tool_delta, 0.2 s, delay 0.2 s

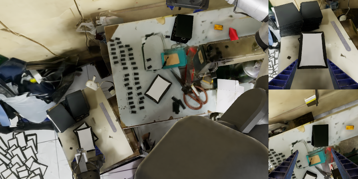R 192 850 501, 2 97 25, 99 1 -13, 84. L -206 1092 -37, -20 66 72, 97 2 25, 72. Camera 1042, 0 98 21, 100 0 0

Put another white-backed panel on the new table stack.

R500500500500500500501 L586538447492502506490
